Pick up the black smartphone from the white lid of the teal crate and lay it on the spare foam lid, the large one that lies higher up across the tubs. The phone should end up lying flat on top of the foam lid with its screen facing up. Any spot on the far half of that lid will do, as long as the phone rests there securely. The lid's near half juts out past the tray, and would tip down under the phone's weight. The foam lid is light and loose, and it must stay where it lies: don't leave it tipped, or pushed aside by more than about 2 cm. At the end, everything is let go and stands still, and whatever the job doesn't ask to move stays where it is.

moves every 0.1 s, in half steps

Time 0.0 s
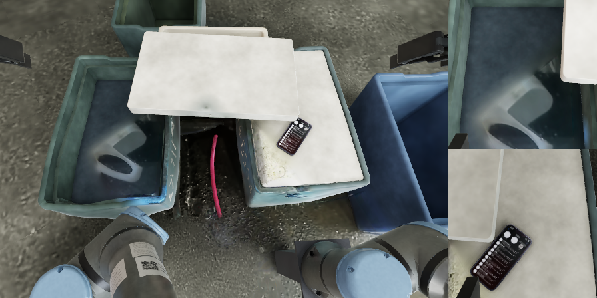C567 R589581329498589546600500506087 L411578321498587549600499505088

R490518500500504500500
R482534498500508500500
R463570499500516500500
R451592500498522501500
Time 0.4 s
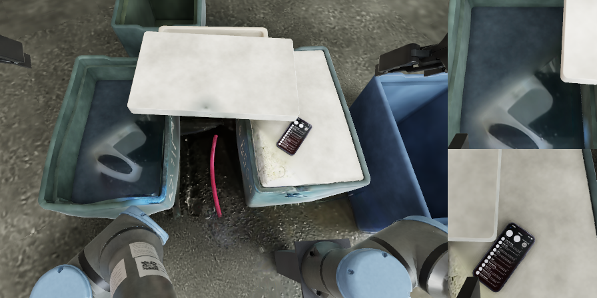C567 R584589329501589546600500499087 L411578321498587549600499505088

R440620501498526501500
R438626499498528501500
R438634499500528500500
R440634501498530501500
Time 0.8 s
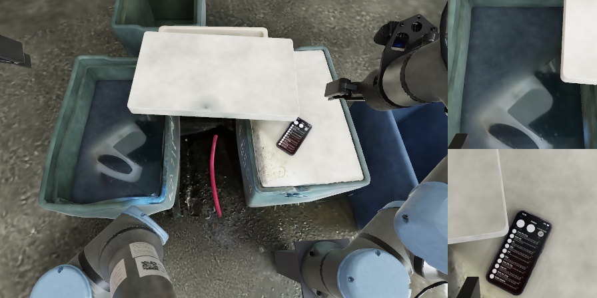C567 R573613328508589544598500482087 L411578321498587549600499505088

R443638503498530501500
R446640504498530501500
R453642506498530501500
R459642507497530500500
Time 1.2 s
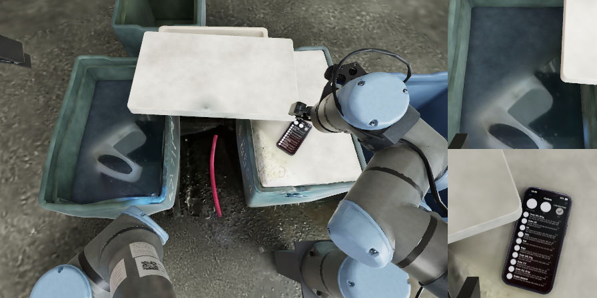C567 R563639329516590541593501463087 L411578321498587549600499505088

R468644510497530500500
R474646511499528498500
R488638514498528501500
R496628515498526501500
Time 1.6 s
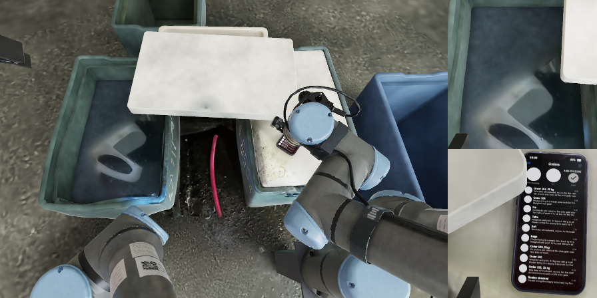C567 R559665332523590536585500447087 L411578321498587549600499505088

R505596514498520501500
R507570510500514500500
R505530504500506500500
R504512502
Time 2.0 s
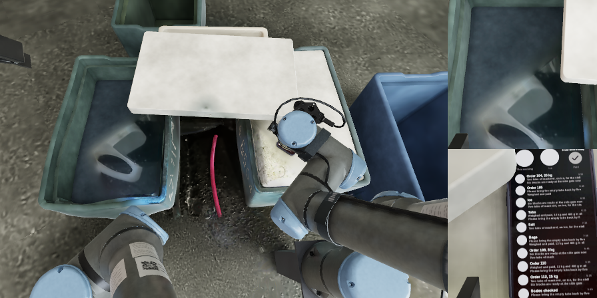C567 R560676333525591534580500440087 L411578321498587549600499505088

R500500500
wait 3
R506512505
R513524511
R523542515
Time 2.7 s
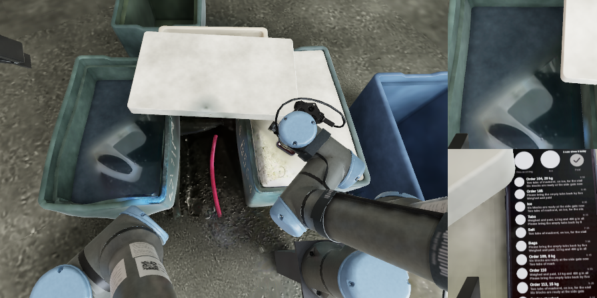C567 R561679335525591534580500440087 L411578321498587549600499505088

R525552519
R522548517
R514536512
R507522507
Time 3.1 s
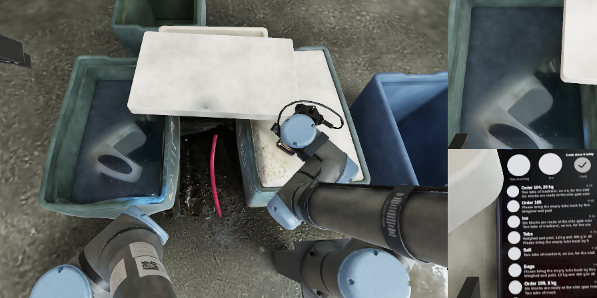C567 R564686338525591534580500440087 L411578321498587549600499505088

R506518505
R504510502
R503504500
hold
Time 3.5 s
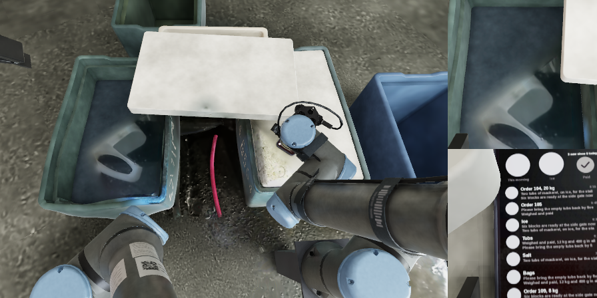C567 R565688338525591534580500440087 L411578321498587549600499505088

hold
R502500499500498500460
R502500499500498500460
R500500500500500500460
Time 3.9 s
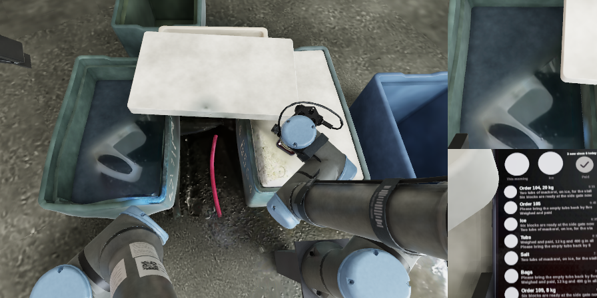C567 R565688338525591534581500441072 L411578321498587549600499505088

R500500500500500500460
R500500500500500500460
R500500500500500500460
hold
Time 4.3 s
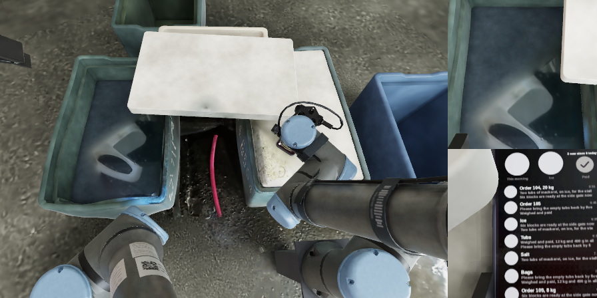C567 R565688338525591534580500440073 L411578321498587549600499505088

hold
hold
hold
R510486493
R518472487
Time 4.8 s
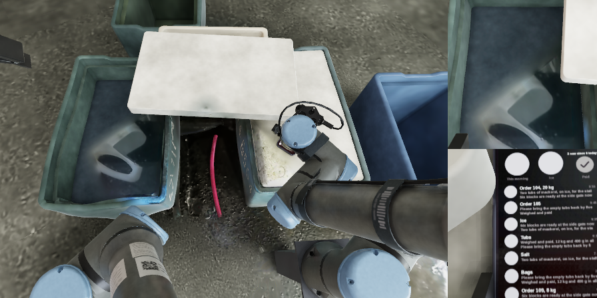C567 R566687337525591534580500440073 L411578321498587549600499505088

R527466479
R527470476
R518484485
R508494494
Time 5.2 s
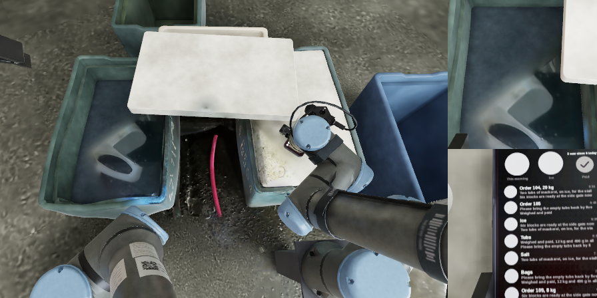C567 R570682334525591534580500440073 L411578321498587549600499505088

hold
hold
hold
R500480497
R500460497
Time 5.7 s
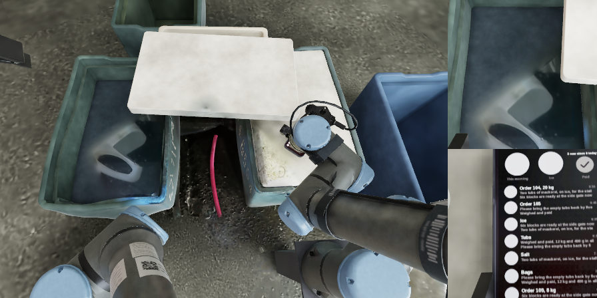C567 R570680334525591534580500440073 L411578321498587549600499505088

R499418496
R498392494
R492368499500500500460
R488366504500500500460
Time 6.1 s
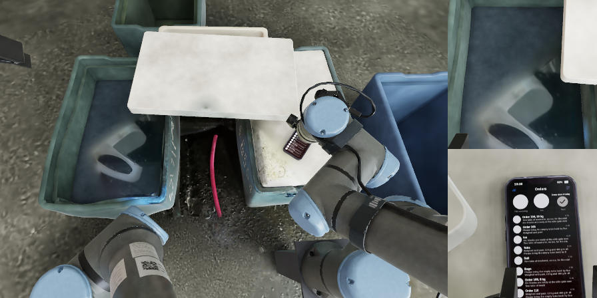C567 R570661333525591533580500440039 L411578321498587549600499505088

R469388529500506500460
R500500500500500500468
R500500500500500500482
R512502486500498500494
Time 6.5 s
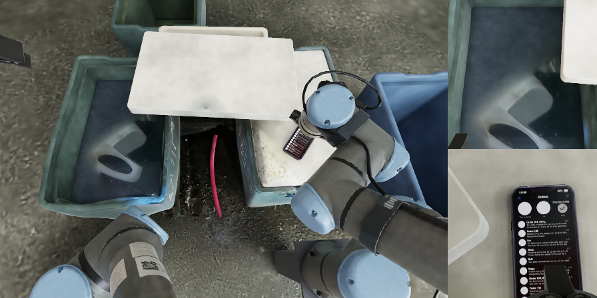C567 R568654334525591533580500440000 L411578321498587549600499505088

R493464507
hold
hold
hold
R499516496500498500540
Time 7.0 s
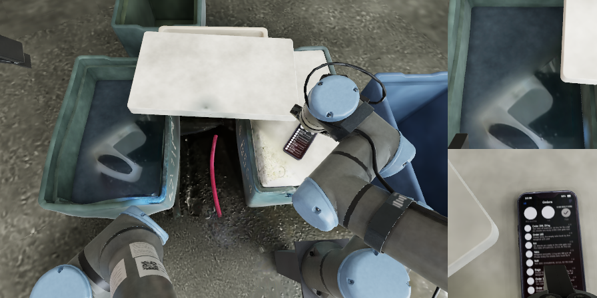C567 R568652335525591534580500439001 L411578321498587549600499505088

R500530490500498500540
R500560483499498498540
R501580480499498498540
R504594485499498498540
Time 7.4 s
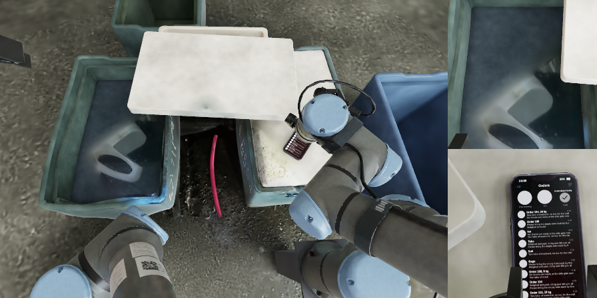C567 R568663332525591534580500441046 L411578321498587549600499505088

R507592493500498500540
R511572502500498500534
R512552506500498500522
R506524505500500500509
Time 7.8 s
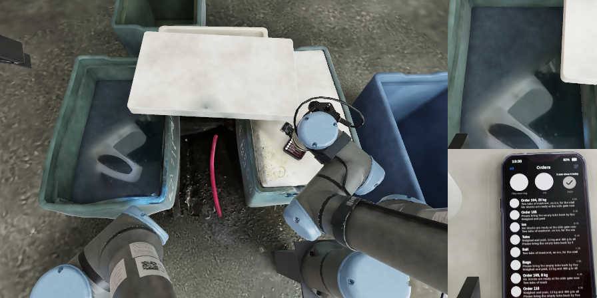C567 R570675332525591534581500441087 L411578321498587549600499505088

R503510500
hold
hold
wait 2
R504520509
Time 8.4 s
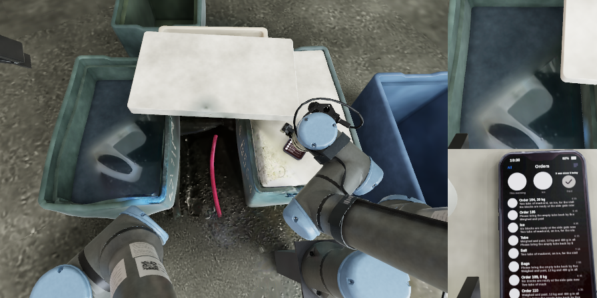C567 R570676332525591534581500441087 L411578321498587549600499505087

R510540517
R516558523
R518558522
R513544515
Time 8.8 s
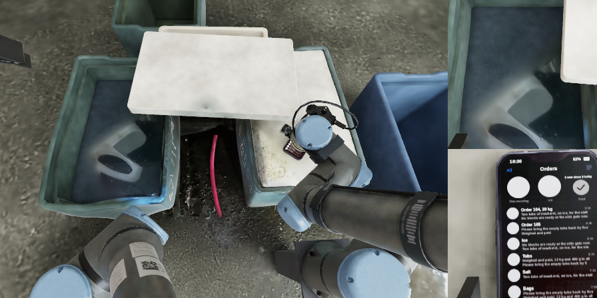C567 R572685336525591534581500441087 L411578321498587549600499505087

R510530510
R503512505
R502506503
hold
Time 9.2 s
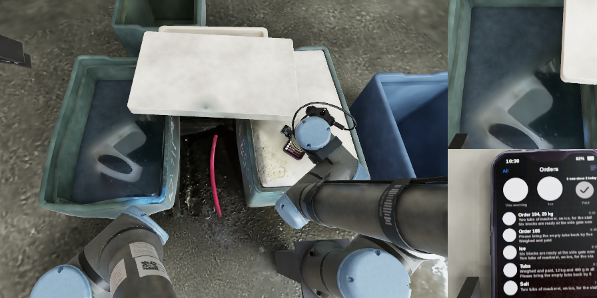C567 R573688337525591534581500441087 L411578321498587549600499505087

hold
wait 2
R500500500500500500460
R500500500500500500460
R500500500500500500460
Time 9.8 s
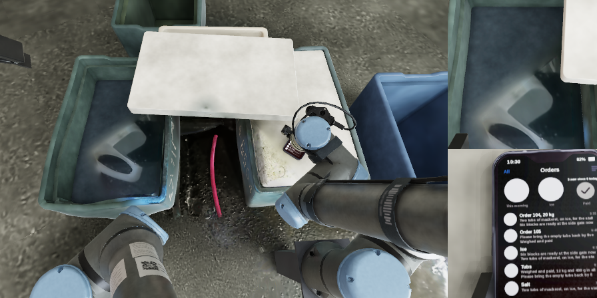C567 R573688337525591534581500441073 L411578321498587549600499505087

R500500500500500500460
R500500500500500500460
R500500500500500500460
R499484496
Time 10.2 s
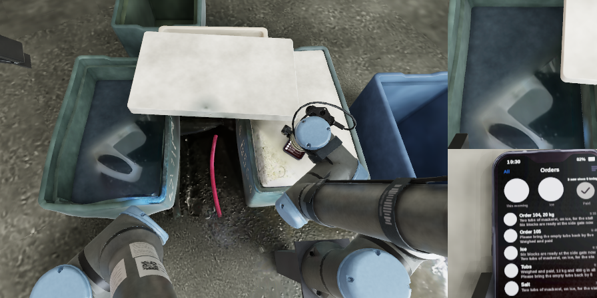C567 R573688337525591534581500441073 L411578321498587549600499505087

R500466490
R498454487
R498456487
R499474491
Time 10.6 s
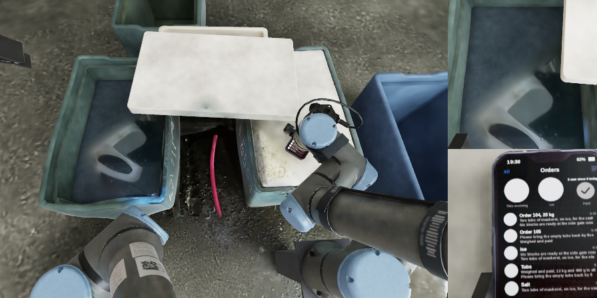C567 R573681335525591534581500441073 L411578321498587549600499505087

R499488498
hold
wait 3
R500480500
R499462498
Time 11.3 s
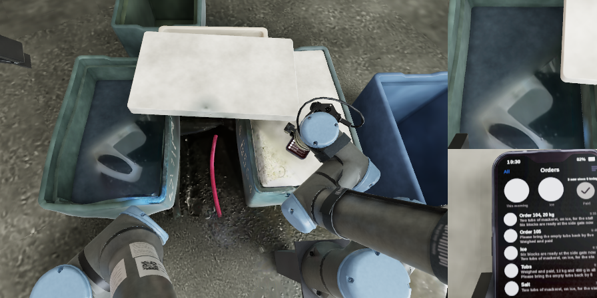C567 R573678335525591534581500441073 L411578321498587549600499505087

R499422498
R498398497
R489374508
R481372518
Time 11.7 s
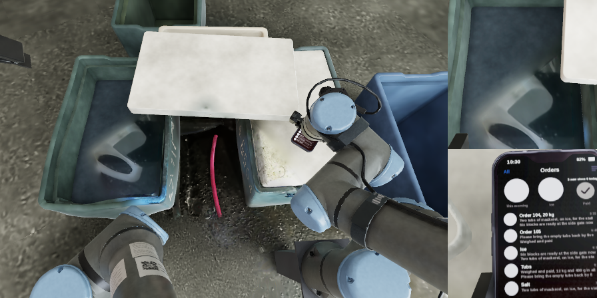C567 R572660335525591534581500441073 L411578321498587549600499505087

R461392545500506500490
R448418561500512500490
R427458588500520500490
R420480601500524500490
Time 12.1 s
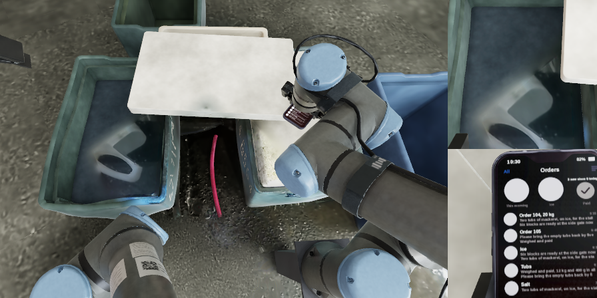C567 R561646348527591532576500434073 L411578321498587549600499505087

R410500612500530500490
R412504611500532500490
R412506611499534498490
R415504612499534498490
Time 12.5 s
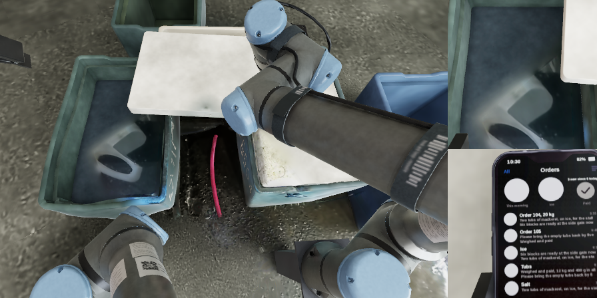C567 R545646368534591525561500421073 L411578321498587549600499505087

R413504613499534498490
R413504613500534500490
R412508611500532500490
R414508610500530500490
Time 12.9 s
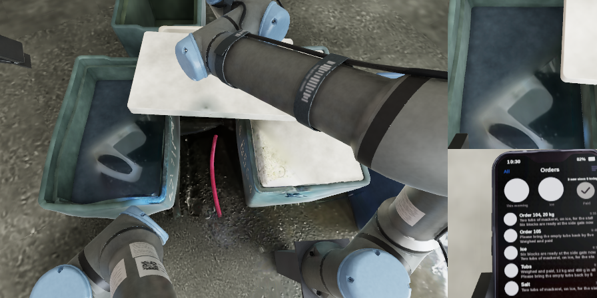C567 R528647389538591518543500410073 L411578321498587549600499505087

R413516608500526500490
R412522611500524500490
R427540594500514500490
R438552578499508498490
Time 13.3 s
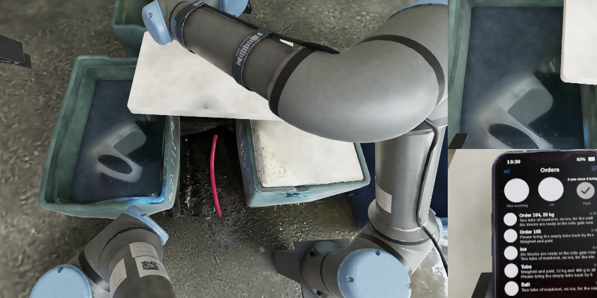C567 R513651408540591513531500405073 L411578321498587549600499505087

R467556543
R482552523
R500538503
R500530500
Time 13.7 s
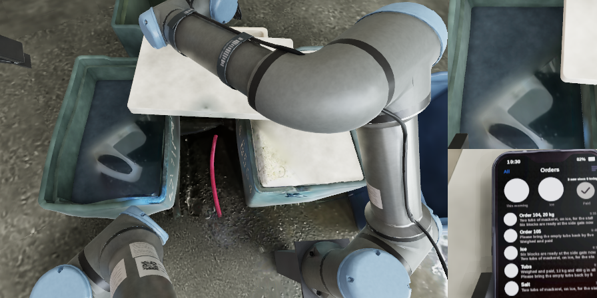C567 R509660413541590513530500405073 L411578321498587549600499505087

R502516499
R502508499
hold
hold
hold
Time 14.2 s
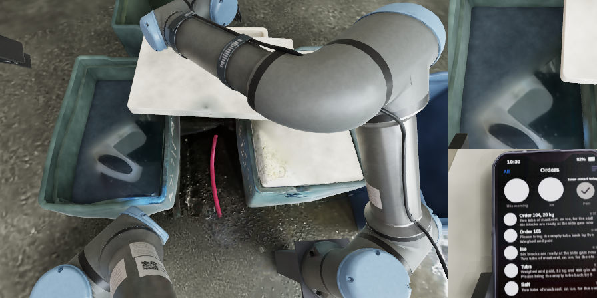C567 R509661413541590513530500405073 L411578321498587549600499505087

R502502499500500500514
R502500499500500500514
R500500500500500500514
R500496500500500500509
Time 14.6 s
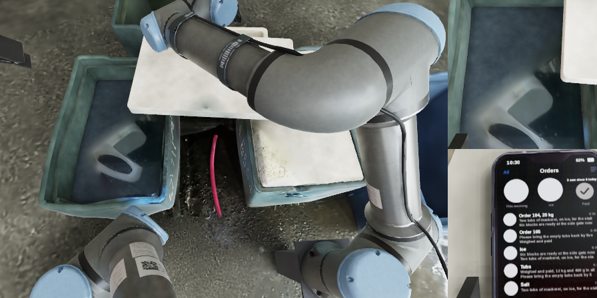C567 R510661413541590512530499405087 L411578321498587549600499505087

R496478501
R492460499
R483424497
R477404492
